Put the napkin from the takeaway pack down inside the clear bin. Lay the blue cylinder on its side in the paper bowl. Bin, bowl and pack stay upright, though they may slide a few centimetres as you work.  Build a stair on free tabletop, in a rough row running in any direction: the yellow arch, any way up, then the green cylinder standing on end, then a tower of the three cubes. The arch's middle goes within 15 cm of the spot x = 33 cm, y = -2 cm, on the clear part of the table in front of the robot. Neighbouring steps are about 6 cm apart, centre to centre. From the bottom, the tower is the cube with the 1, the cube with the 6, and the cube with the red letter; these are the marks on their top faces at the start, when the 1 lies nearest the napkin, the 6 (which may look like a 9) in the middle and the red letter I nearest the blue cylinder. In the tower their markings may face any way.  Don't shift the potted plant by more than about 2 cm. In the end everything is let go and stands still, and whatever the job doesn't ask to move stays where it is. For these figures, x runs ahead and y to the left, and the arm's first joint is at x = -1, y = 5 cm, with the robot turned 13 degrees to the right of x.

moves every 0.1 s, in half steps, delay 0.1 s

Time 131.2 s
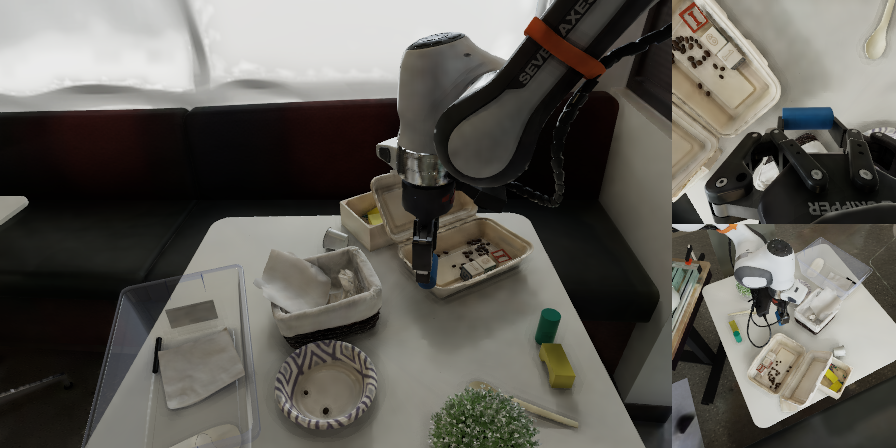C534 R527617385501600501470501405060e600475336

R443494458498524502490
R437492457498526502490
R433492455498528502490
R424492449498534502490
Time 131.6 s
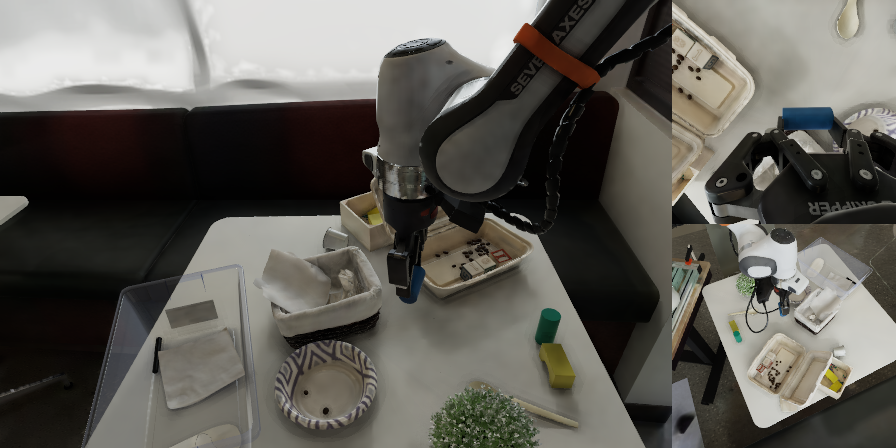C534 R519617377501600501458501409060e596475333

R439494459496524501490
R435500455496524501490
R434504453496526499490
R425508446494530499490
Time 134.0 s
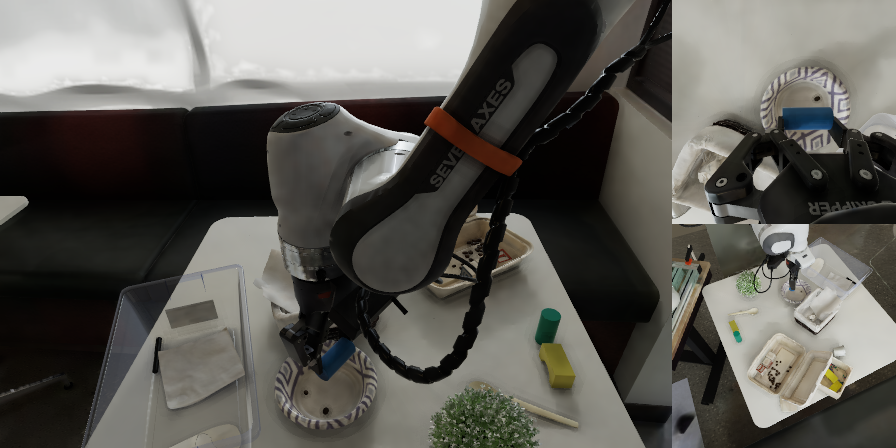C534 R490625351500600501434501425059e577485328

R484516500
R486516498
R491512497
R496506499
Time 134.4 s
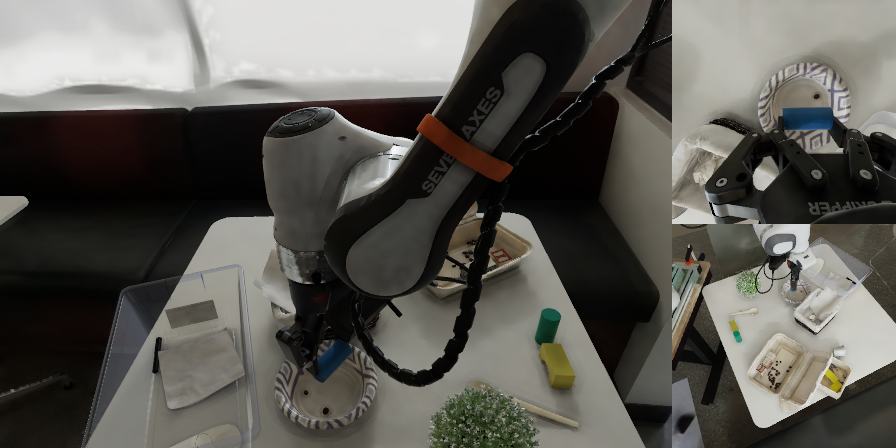C534 R488627351500600501434501425059e576486328

hold
R504496499
R504494499
R506494499
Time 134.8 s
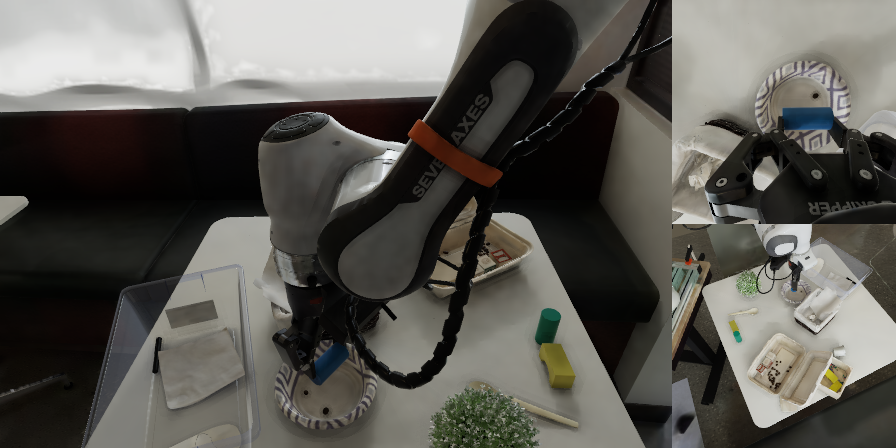C534 R487627351500600500433500426059e575487329

R504496499
R504496499
R504496499
R504496499
R504496499
R504496499
R504496499
R504496499
R504496497
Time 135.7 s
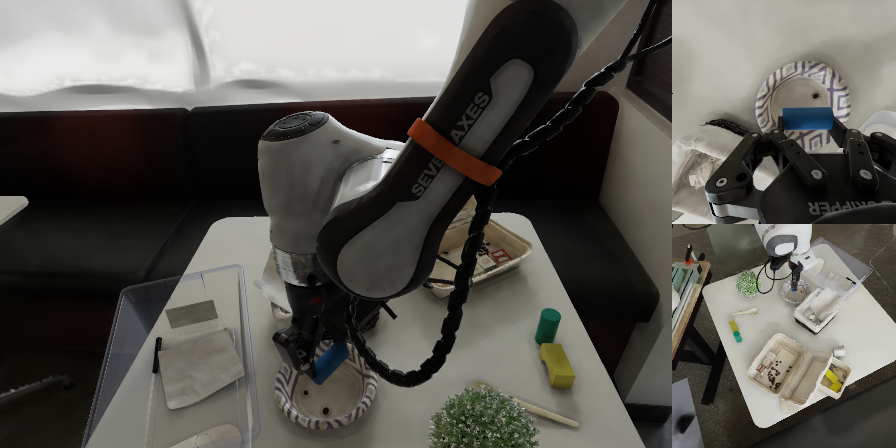C534 R487627351500600500433500425059e575487329

R504498497
R504500497
R504500497
R504500497
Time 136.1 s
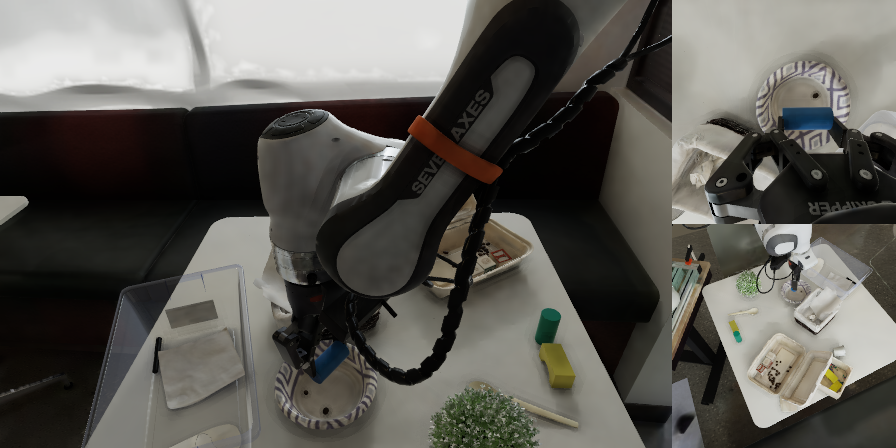C534 R488627351501600500433501425059e576487328

hold
hold
hold
hold
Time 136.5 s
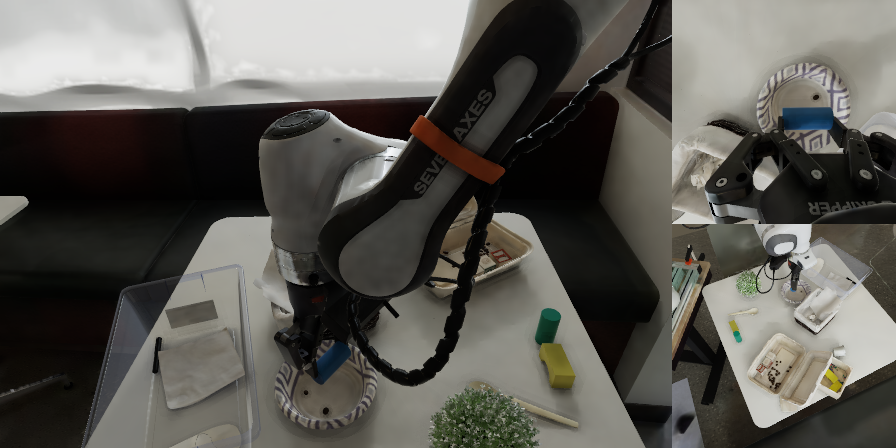C534 R488627351501600500433501425059e575487328

hold
R496524499
R494544499
R490558500
R486554502
R482554505
R481550507
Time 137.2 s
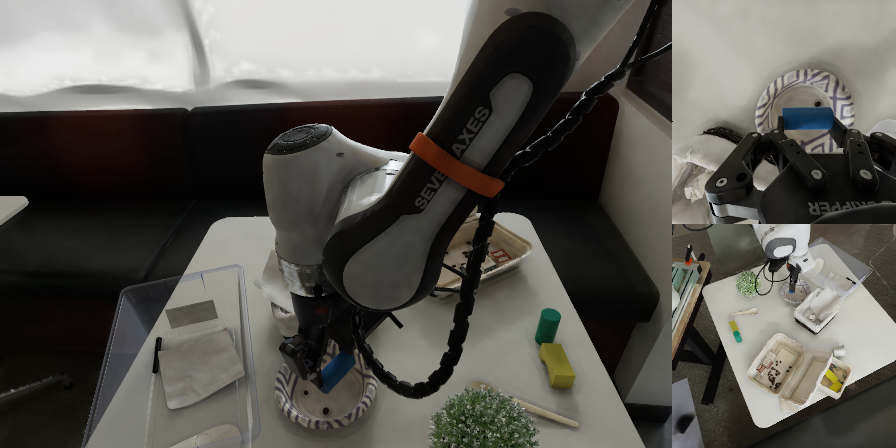C534 R490632350502600499434501425059e574489329

R477546509
R477544511
R475542512
R475540512
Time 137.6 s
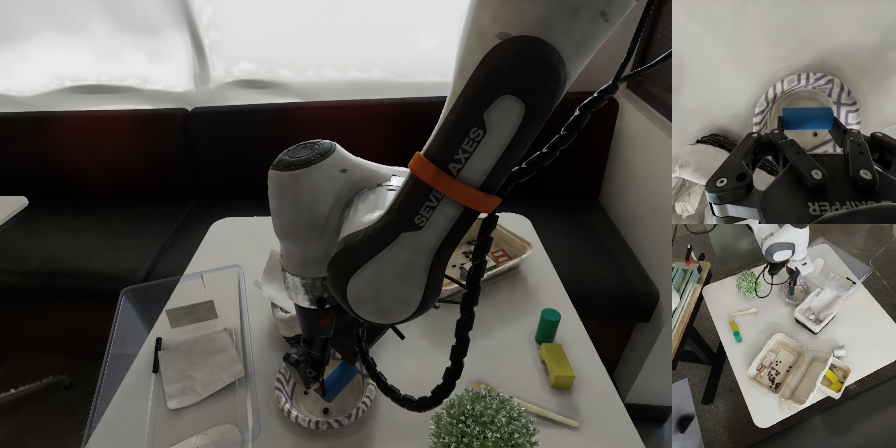C534 R490636349502600498434500425059e572491330

R475540512
R475540512
R476534514
R476528514
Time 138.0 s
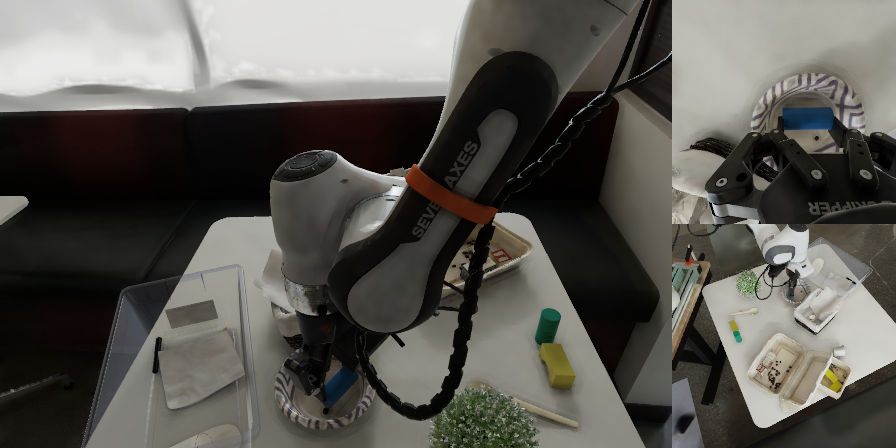C534 R490638349502600498433500425059e571492330

R476524514
R476520514
R476520514
R479520511
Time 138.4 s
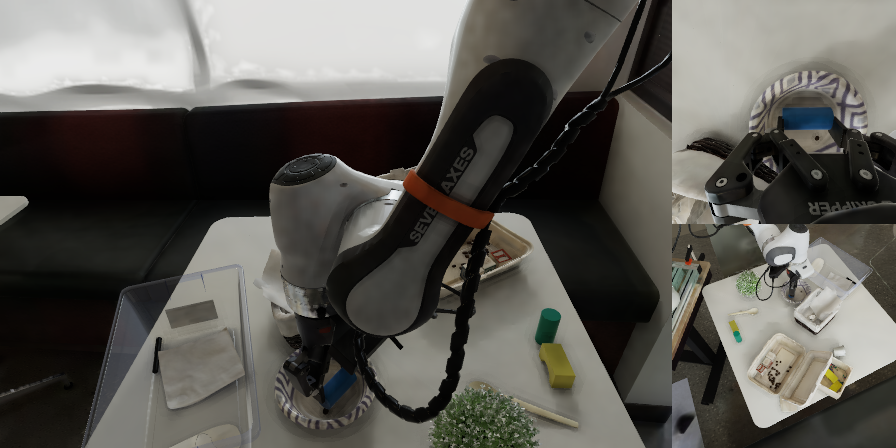C534 R489639350501600499434500425059e570494330

R487516506
R492510503
hold
R500496500
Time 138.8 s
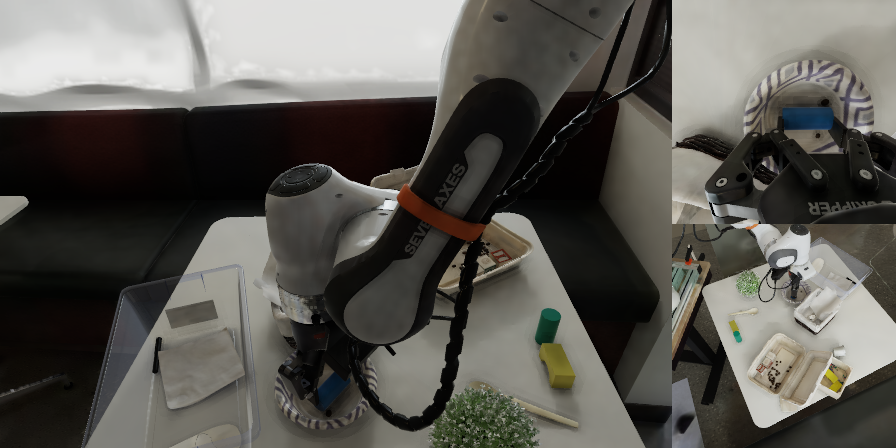C534 R487642351500600500434500425059e569496331

R502496500
R504496499
R504496499
R504496499
R504496499
R504496499
R504496499
R504496499
R504496499
R504496499
R504496499
R504496499
R504496499
R504496499
R504498499
R506498499
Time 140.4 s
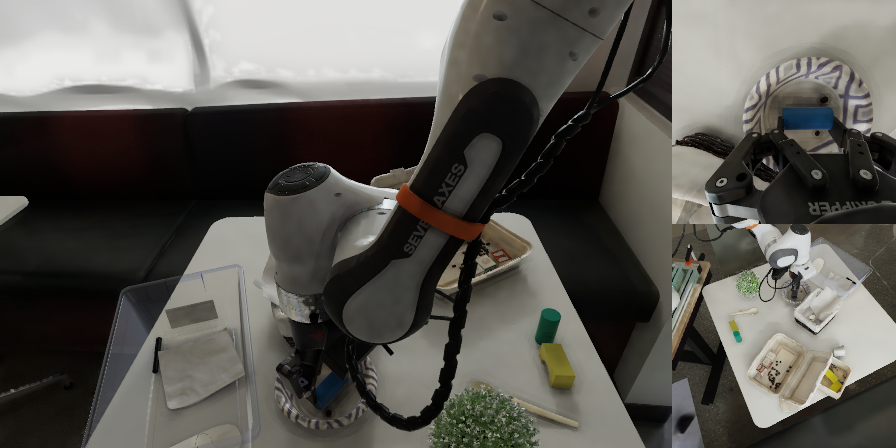C534 R486641351500600500433500425059e569496331

R506500497
R506500497
hold
hold
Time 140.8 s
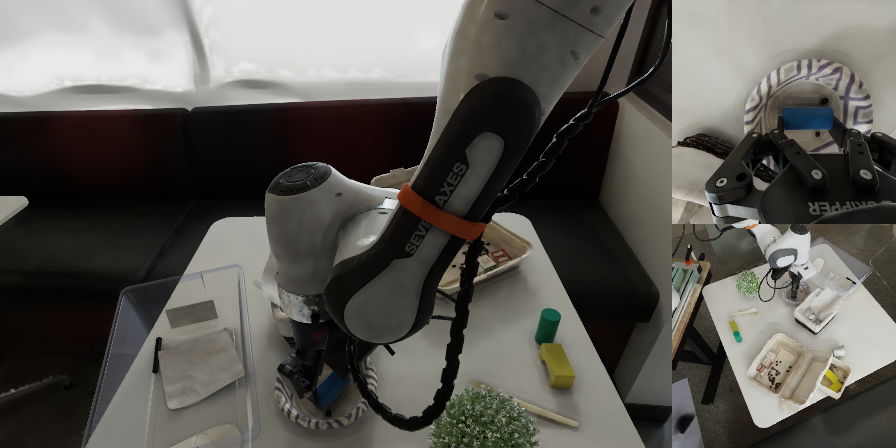C534 R487641351500600500433500425059e569496331

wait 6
R500500500
R500452500
R500406500
R505366503
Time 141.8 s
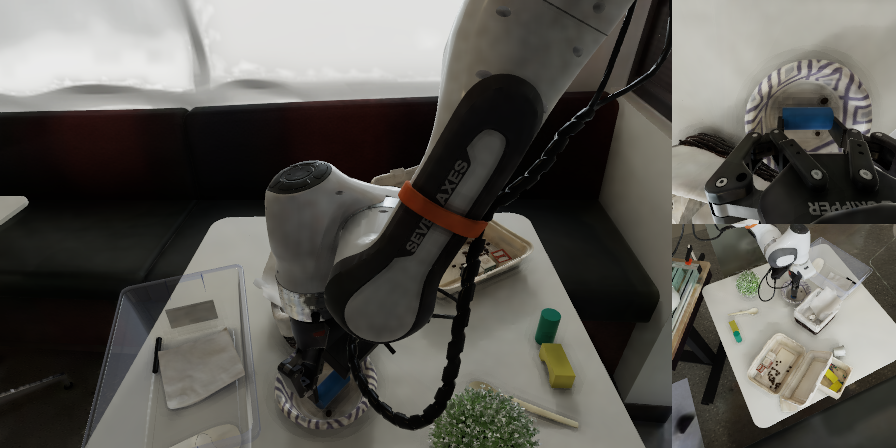C534 R487638352501600501433501425059e571493330

R513342504500504500490
R539372518502508498490
R561412531503510495490
R575452539503512495490
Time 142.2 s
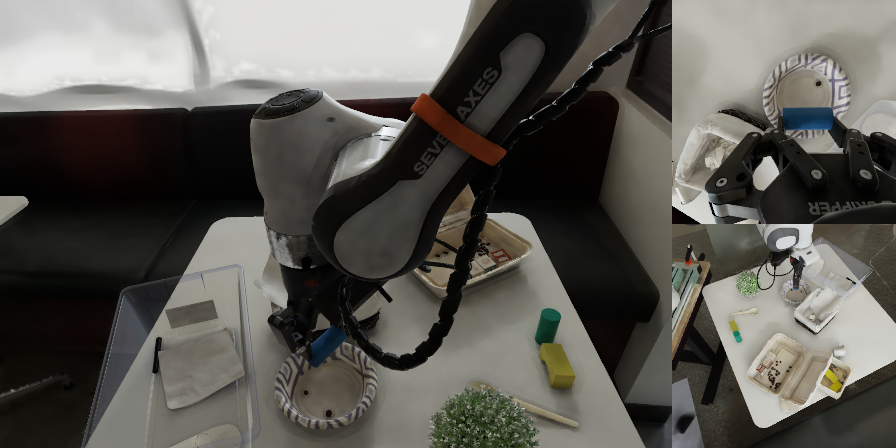C534 R488619355501600504432504427059e578484327

R580486549505514495490
R581502555507516495490
R577510557509516495490
R551508541508510499490
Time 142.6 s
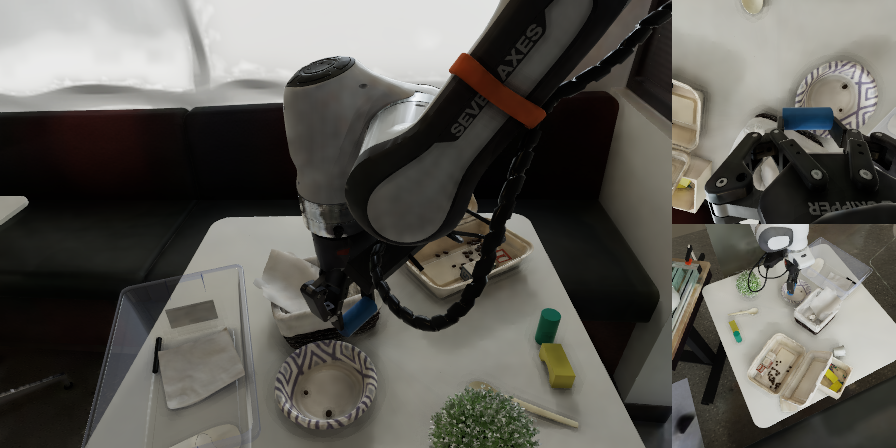C534 R502616364506599508426510433059e584478325

R547506544510510500490
R548506547512510500490
R557508558514512500490
R541506544510508500490
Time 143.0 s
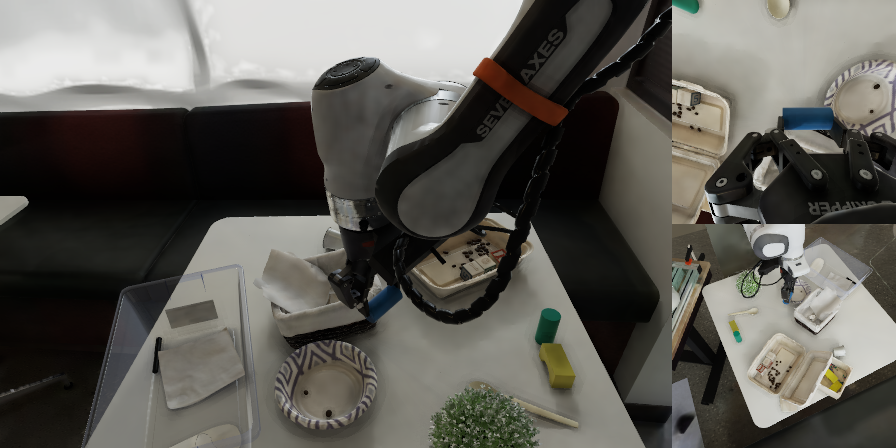C534 R511617371510599512423516438059e586477325

R543506546510508500490
R544506550512510500490
R553508559514512500490
R539506545510508502490
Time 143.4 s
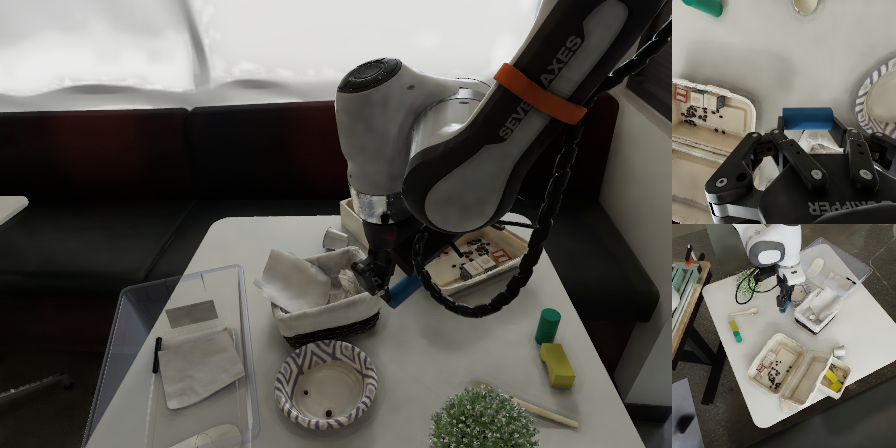C534 R520618379513598517420521444059e588476326

R541508546510508502490
R544508548512508500490
R553508557514510500490e500500500
R539506545510508500490
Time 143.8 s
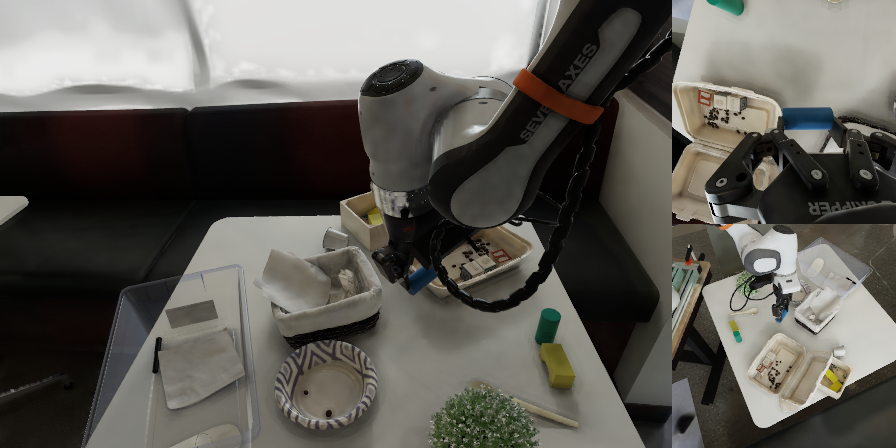C534 R529619387516596521417525450059e589475326

R539508545510508500490
R541508546512508500490
R549510555514510498490
R535508543512506500490
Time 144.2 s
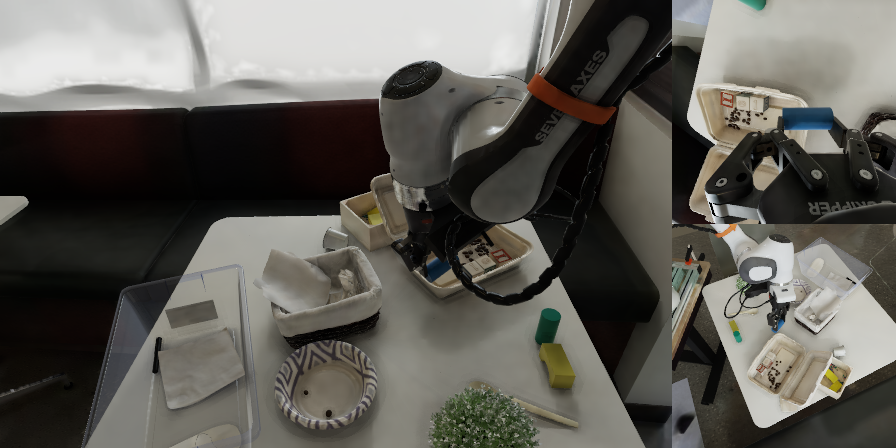C534 R537620395520595525415529457059e590475327

R537516545510506500490
R538524549510506500490
R542530552510506499490
R531530544508504499490
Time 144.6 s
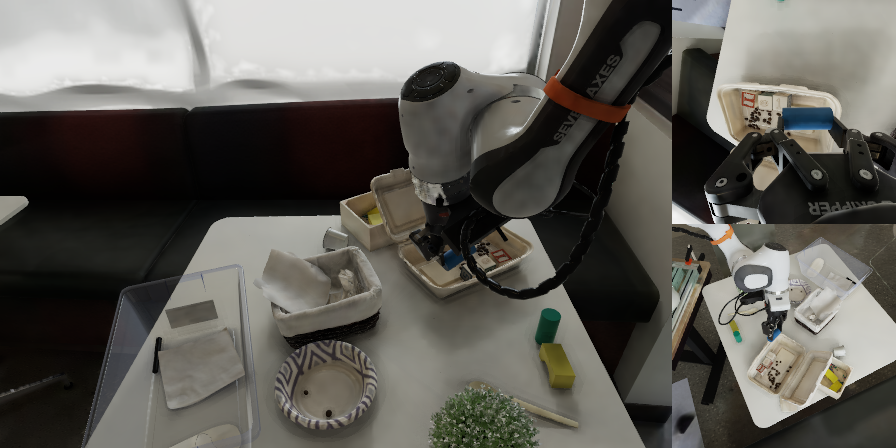C534 R546620402523593528413533463059e590476328

R520542537506502501490
R508548529
R504552528
R502550526
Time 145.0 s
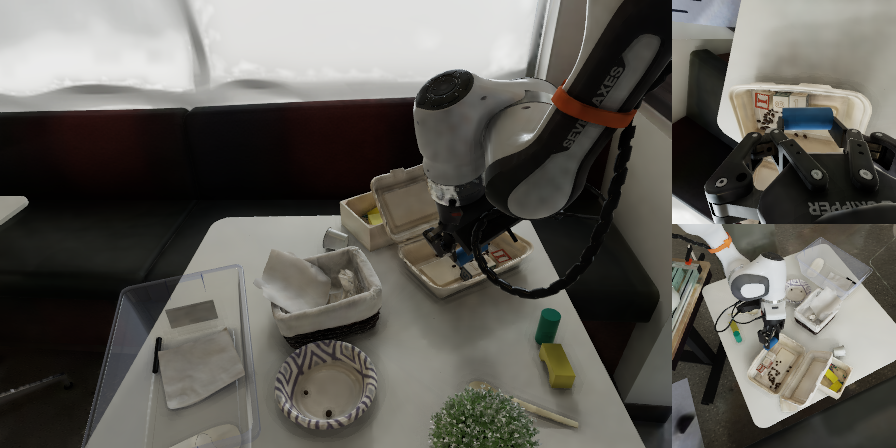C534 R552624406524592530413534465059e589477330

R498546525
R494540525
R492534526
R490532528
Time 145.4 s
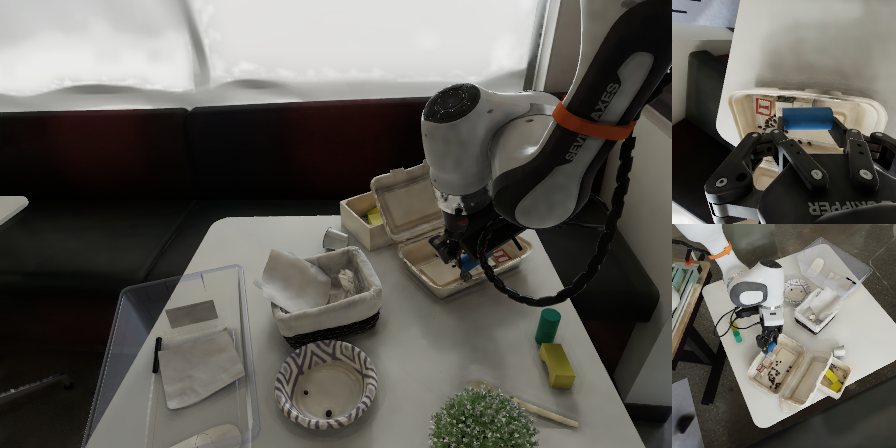C534 R554628406525592529413534465060e588479332

R490532528
R490532530
R488530526
R485526524
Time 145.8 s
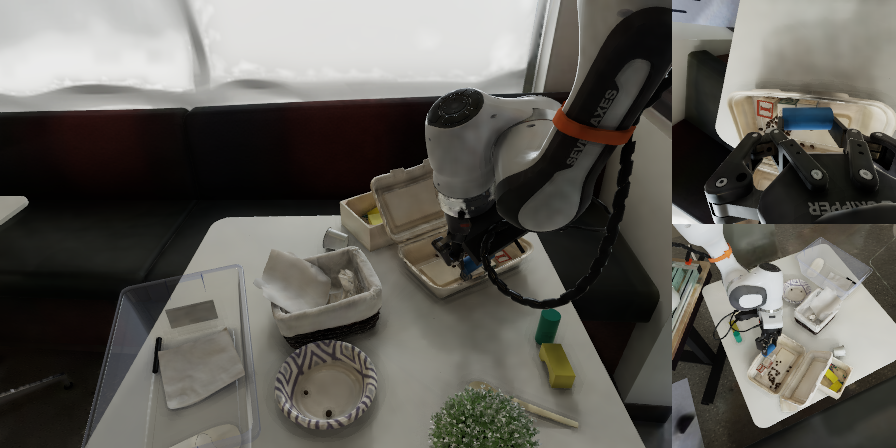C534 R555630408524592529413534465060e587480333

R481522523
R481518521
R481518521
R484516517
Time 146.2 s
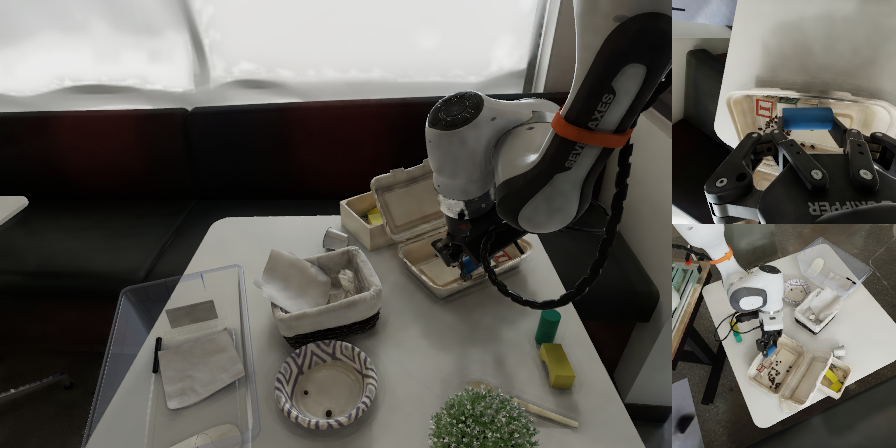C534 R554631409524592530413534465060e586481334

R490514512
R493508505
R498504500
R500504498
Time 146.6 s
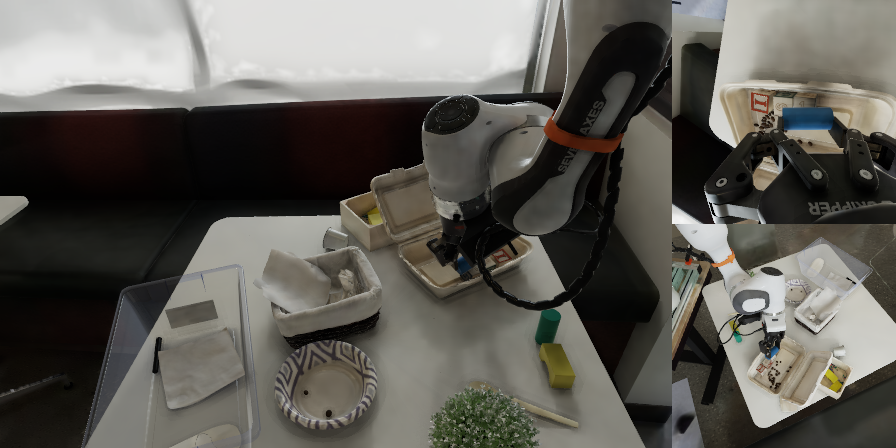C534 R553632411523592531413534464060e585483335

R502504498
R502504498
R502504498
R502504498
R497460494
R495416491
R475404471494494501490
R458398452490490501490
R452408434486488502490
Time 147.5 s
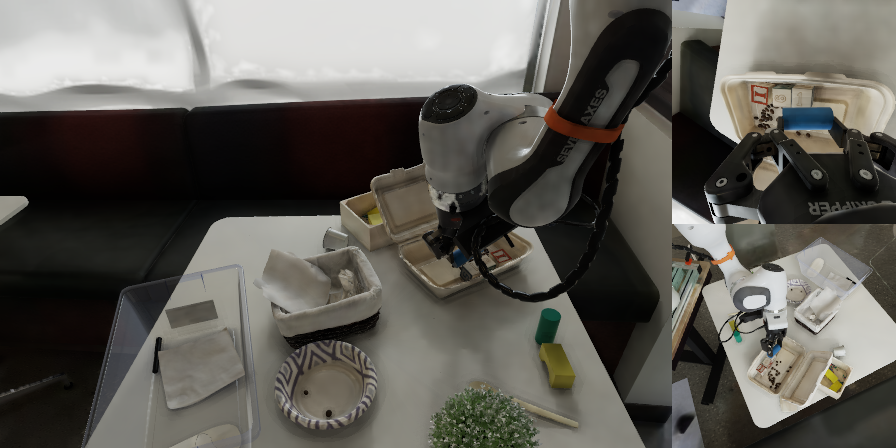C534 R549625411520593532413532463060e588480333

R449434417484486502490
R450454408482484501490
R452468406480484501490
R450474408480484501490
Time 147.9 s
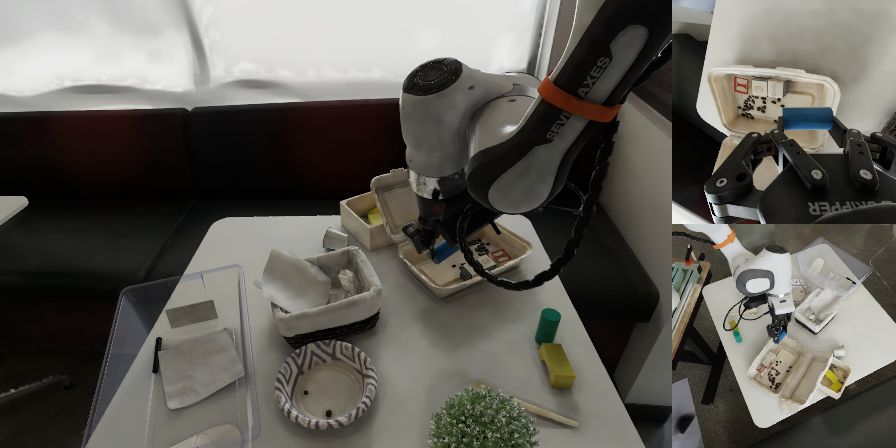C534 R537620402516595528415527455060e590476330

R448474411480484501490
R449472415480482501490
R447470417480482503490
R443468420482482503490
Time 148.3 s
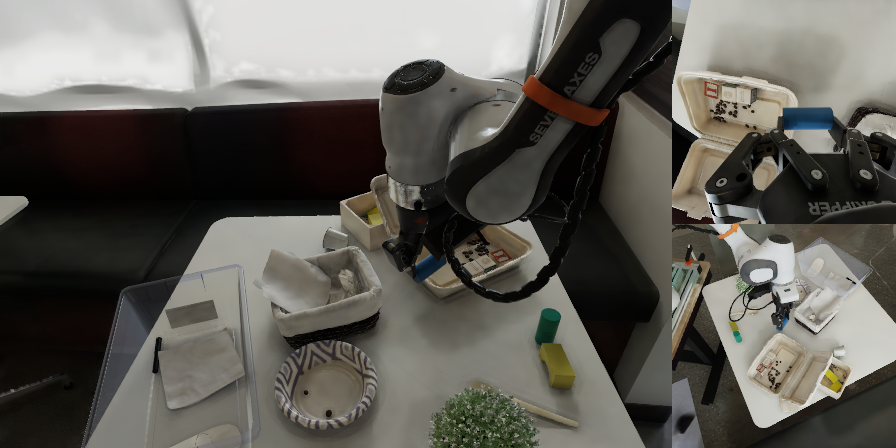C534 R527620390511597522418521447060e589476328

R442468422482482503490
R440470422482482501490
R440470422482482501490
R438474424482482501490
